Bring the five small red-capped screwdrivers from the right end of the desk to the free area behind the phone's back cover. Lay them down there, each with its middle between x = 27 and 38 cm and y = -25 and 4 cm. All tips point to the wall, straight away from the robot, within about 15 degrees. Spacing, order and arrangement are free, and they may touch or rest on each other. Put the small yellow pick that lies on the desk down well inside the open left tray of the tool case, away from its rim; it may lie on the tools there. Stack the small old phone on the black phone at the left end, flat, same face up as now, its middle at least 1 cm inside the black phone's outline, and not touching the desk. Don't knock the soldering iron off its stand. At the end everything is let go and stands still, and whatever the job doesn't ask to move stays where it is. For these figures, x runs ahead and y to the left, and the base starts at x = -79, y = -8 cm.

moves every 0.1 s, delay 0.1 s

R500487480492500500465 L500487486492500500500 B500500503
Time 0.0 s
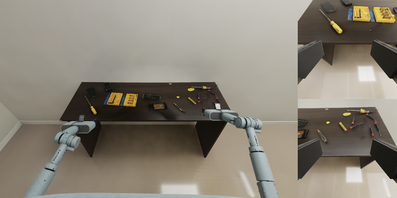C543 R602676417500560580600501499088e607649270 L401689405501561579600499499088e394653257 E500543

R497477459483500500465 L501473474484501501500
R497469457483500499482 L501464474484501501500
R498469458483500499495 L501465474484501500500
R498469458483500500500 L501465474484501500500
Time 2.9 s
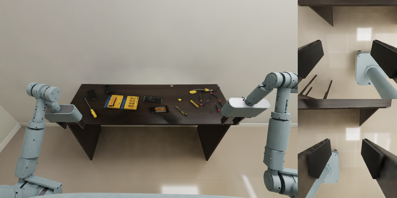C543 R597642363500598522600500498053e606633292 L397655365501598521600499499088e390639287 E500543

B518506500
B518506500
B518506500
B518506500
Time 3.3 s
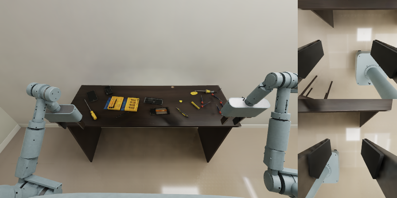C543 R604647363500598522600500498053e614638292 L405659366501598521600499499088e398644288 E500543

B518506500
B518506500
B519506501
B519506501
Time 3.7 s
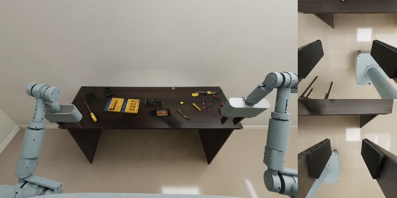C543 R599645360500598522600500498053e608636289 L400657364501598521600499498088e392642286 E500543

B519506500
B518506500
B518506500
B518506500
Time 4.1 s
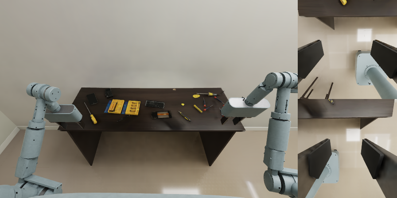C543 R597643360500598522600500496053e606634289 L398655367502598521600499497088e390640289 E500543

B518506500
B518507500
B518507500
B518506500
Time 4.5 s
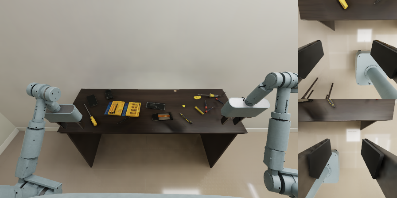C543 R599646363500598522600500499053e610637292 L400658364501598521600499499088e394643286 E500543

B518506500
B519506500
B519506500
B519506500
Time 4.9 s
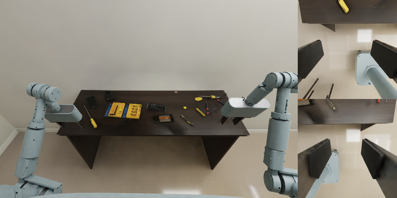C543 R601646361500598522600500498053e611637290 L402658363501598521600499499088e395643285 E500543

B518506501
B518506501
B518506500
B518506500
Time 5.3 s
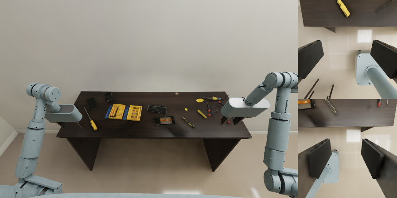C543 R598644358500598522600500498053e607634287 L399656362501598521600499498088e391641284 E500543

B518506500
B518506500
B518506500
B518506500
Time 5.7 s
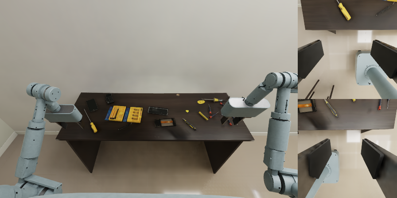C543 R600644361500598522600500499053e610635290 L400656363501598521600499499088e394641285 E500543

B519506500
B519506500
B519506501
B518506501
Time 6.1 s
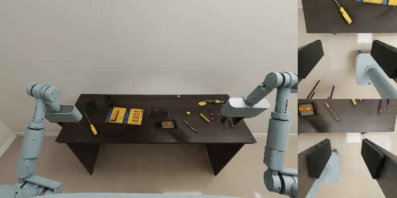C543 R603642360500598522600500498053e613633289 L404655362501598521600499499088e397639284 E500543

B518506500
B518506500
B518506500
B518507500
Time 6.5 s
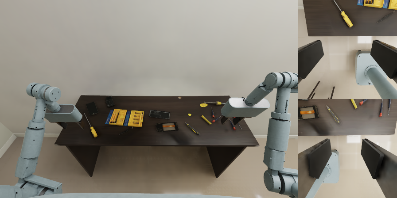C543 R597643366500598522600500499053e607634295 L398655368501598521600499499088e391640290 E500543

B518507500
B518506500
B519506500
B519506500
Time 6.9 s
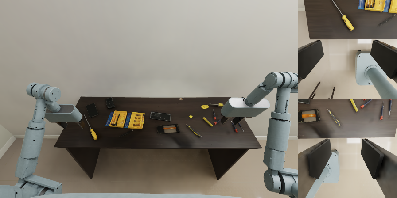C543 R599649363500598522600500498053e609640292 L400661365501598521600499499088e393646287 E500543

B519506501
B518506500
B518506500
B518506500
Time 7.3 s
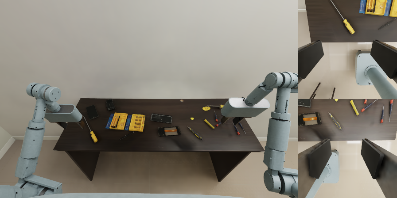C543 R599642362500598522600500498053e609633291 L400655365501598521600499499088e393639287 E500543

B518506500
B518506500
B518506500
B518506501
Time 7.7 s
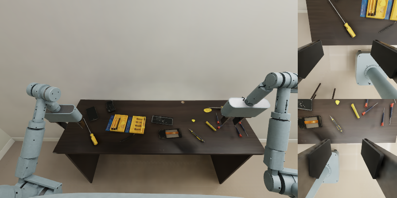C543 R600648358500598522600500498053e610639287 L400660361501598521600499499088e394645283 E500543

B518506500
B519506500
B519506500
B519506500
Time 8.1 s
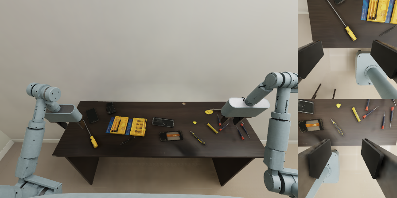C543 R602645366500598522600500498053e611635295 L402657369501598521600499498088e395642291 E500543

B518506500
B518506500
B518506501
B518507501
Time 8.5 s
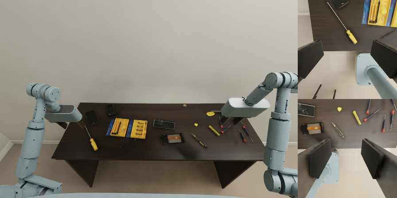C543 R599646360500598522600500498053e609637289 L400659362501598521600499499088e393643284 E500543

B518507500
B518507500
B518506500
B519506500
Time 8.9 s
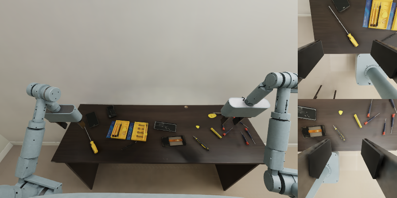C543 R598644363500598522600500498053e607635292 L398657367501598521600499498088e391641289 E500543

B519506500
B519506500
B518506500
B518506500
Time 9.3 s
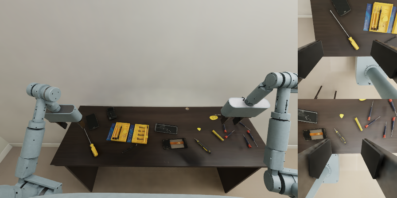C543 R600645361500598522600500498053e609636290 L401658365501598521600499498088e393642287 E500543

B518506500
B518506500
B518506501
B518506501
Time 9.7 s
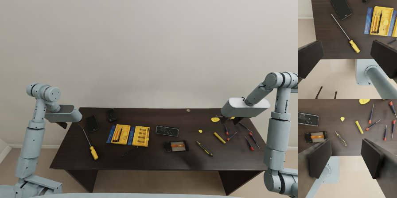C543 R599643360500598522600500499053e609634289 L400656362501598521600499499088e393640284 E500543

B518506500
B518506500
B519506500
B519506500
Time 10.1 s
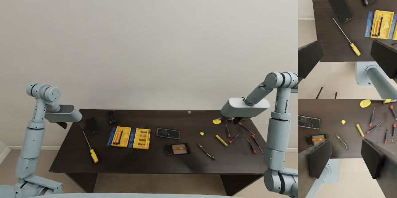C543 R599645360500598522600500498053e609636288 L400657363501598521600499498088e393642285 E500543

B519506500
B518506500
B518506500
B518506500
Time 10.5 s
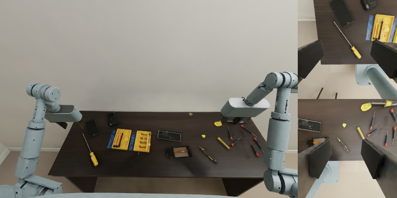C543 R601646362500598522600500499053e611636291 L402658363501598521600499499088e396643285 E500543

B518506501
B518506500
B518506500
B518506500
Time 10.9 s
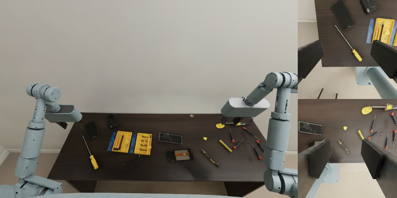C543 R601645361500598522600500498053e610635290 L402657365501598521600499498088e394642287 E500543

B518506500
B519506500
B519506500
B519506501
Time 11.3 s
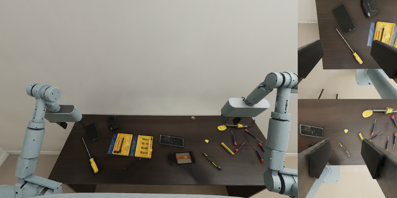C544 R599645362500598522600500498053e609636291 L400657366501598521600499498088e393642288 E500543

B518506500
B518506500
B518506500
B518506500
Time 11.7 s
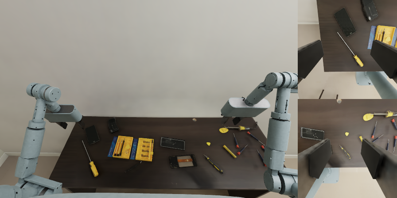C543 R601641361500598522600500499053e611632290 L402654363501598521600499499088e396638285 E500543

B518507501
B518507500
B518506500
B519506500
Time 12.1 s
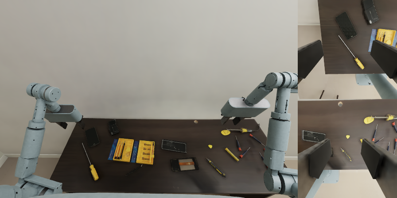C544 R601643360500598522600500499053e611633289 L402655362501598521600499499088e395640284 E500543

B519506500
B519506500
B518506500
B518506500
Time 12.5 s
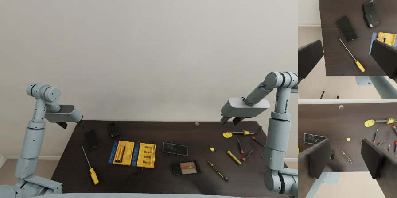C543 R600646362500598522600500498053e610637291 L401659365501598521600499499088e394643287 E500543

B518506500
B518506500
B518506500
B518506501
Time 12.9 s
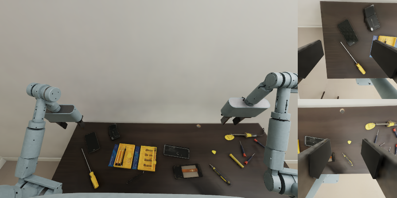C543 R600644362500598522600500498053e609634291 L401656365501598521600499498088e393640287 E500543

B518506500
B518506500
B519506500
B519506500
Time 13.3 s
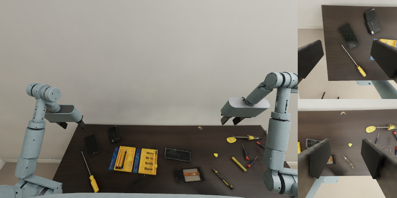C543 R603646364500598522600500498053e612637293 L404658368501598521600499498088e397643290 E500543

B519506501
B518506501
B518506500
B518506500
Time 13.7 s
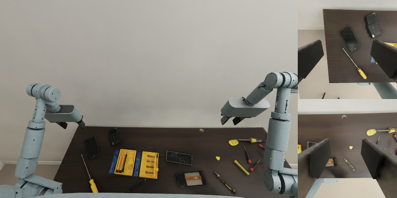C543 R601645366500598522600500499053e611636295 L402657368501598521600499499088e395642290 E500543

B518506500
B518507500
B518507500
B518506500
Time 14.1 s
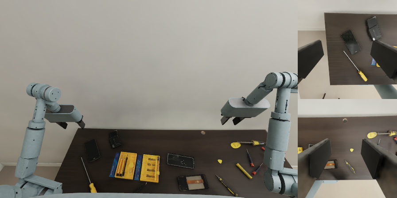C543 R595649361500598522600500498053e604639290 L395661365501598521600499498088e388646287 E500543

B519506500
B514504500
B509503500
hold
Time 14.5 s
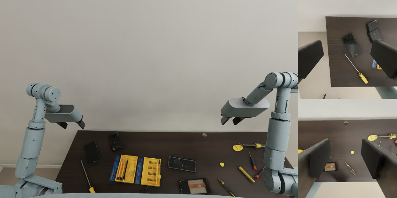C543 R601646365500598522600500500053e612637293 L402659365501598521600499500088e396643286 E500543

hold
hold
hold
E455545
E455545
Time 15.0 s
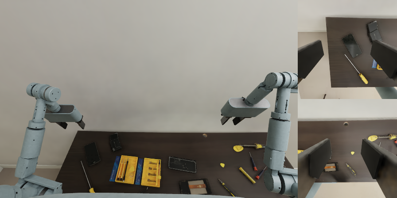C543 R601646364500598522600500500053e612637293 L402659364501598521600499500088e396643286 E498545

E485515
hold
hold
R502509500500498499500e502504495
R505534498497494498500e506512482
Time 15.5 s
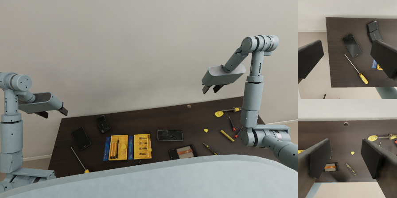C553 R573643371496598521599500515053e595634301 L376655342498598521599499515088e382640263 E491552

R510565492494488497500e511521466
R516589482492484497500e516526452
R520603470491482497500e518526444
R524605460491482496500e519522441
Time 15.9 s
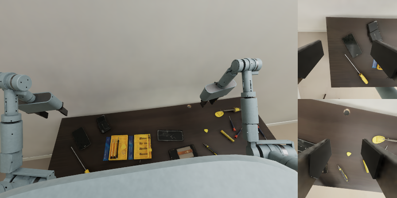C553 R578674367497599513593498536053e599642287 L376655342498598521599499515088e382640264 E491552

R525596453491484497500e518516446
R521576456492487498500e514510456
R514546469495493499500e508505473
R506517487e503502489
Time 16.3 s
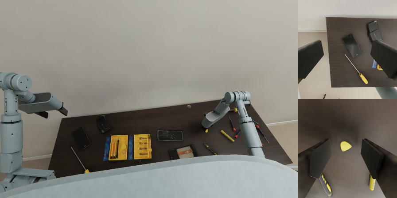C553 R587712349499600501583500556053e606649266 L376655342498598521599499515088e382640264 E491552

R501503497
hold
hold
hold
R500501501500500500487
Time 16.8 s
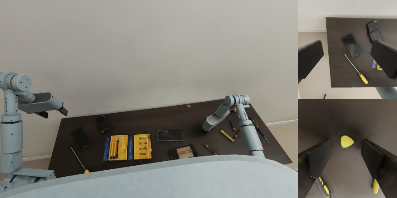C553 R588713348499600500583500556053e606649264 L376655342498598521599499515088e382640264 E491552

R499502502500500500487
R499502502
R499503503
R499502502
